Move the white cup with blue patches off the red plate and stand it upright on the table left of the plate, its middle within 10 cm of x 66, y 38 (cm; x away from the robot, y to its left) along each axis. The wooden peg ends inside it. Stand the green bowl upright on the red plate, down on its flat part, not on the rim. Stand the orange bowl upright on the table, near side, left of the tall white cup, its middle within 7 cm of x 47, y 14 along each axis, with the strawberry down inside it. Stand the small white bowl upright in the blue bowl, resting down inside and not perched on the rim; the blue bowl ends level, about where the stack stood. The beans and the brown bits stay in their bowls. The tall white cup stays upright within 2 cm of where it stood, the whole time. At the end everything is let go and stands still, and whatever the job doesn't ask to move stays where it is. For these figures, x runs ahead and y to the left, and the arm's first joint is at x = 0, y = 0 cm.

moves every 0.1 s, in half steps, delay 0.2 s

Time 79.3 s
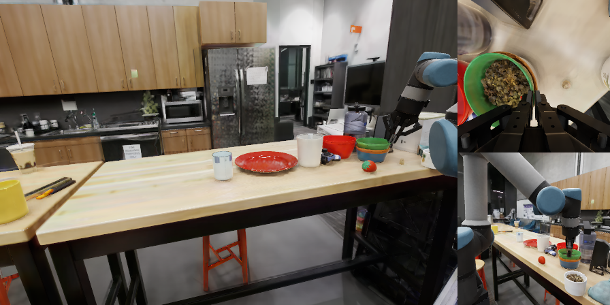C517 R655559457480597517572526435003

R502462504
R502462504
R502462504
R502474504
R502486504
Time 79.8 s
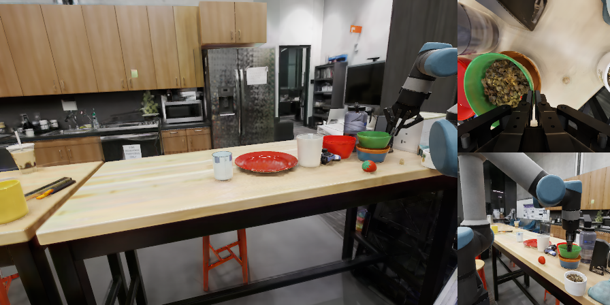C517 R655552457480597517572526435003

R502494504
R502494504
R501496502
hold
hold
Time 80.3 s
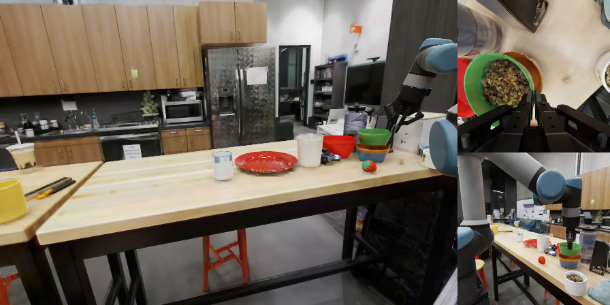C517 R656550457480596517572526435003

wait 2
R501472487
R501422458
R500402445
R501436462
R500482489
hold
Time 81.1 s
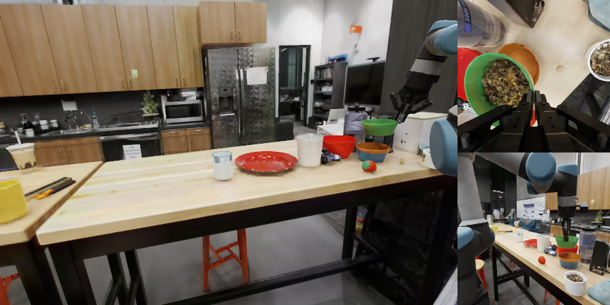C517 R655537450481597518572526436003

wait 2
R494500505
R472498517497500499497
R439494536
R401490553497500497497
R364488563
R330488565497498497497
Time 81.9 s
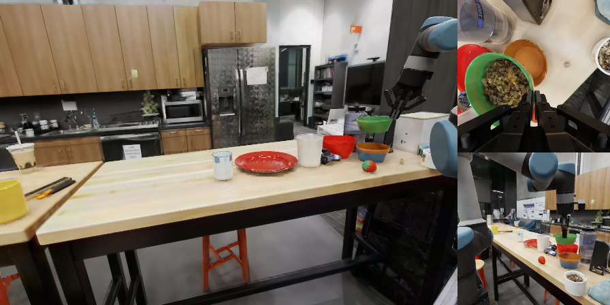C517 R646535455481597517572525435003

R300492557
R274494544
R257498525
R250502505502502499497
R255506482
